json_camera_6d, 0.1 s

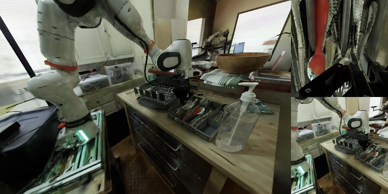R 236 35 591, 19 87 45, -60 -26 76, 13. Camera 383, -11 -90 -43
{"arm": {"position": [0.236, 0.035, 0.591], "rotation": [-0.779, 0.416, -0.468, -0.596, -0.264, 0.758], "gripper": 0.013}}

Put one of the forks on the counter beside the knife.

{"arm": {"position": [0.236, 0.038, 0.592], "rotation": [-0.780, 0.416, -0.468, -0.596, -0.265, 0.758], "gripper": 0.013}}
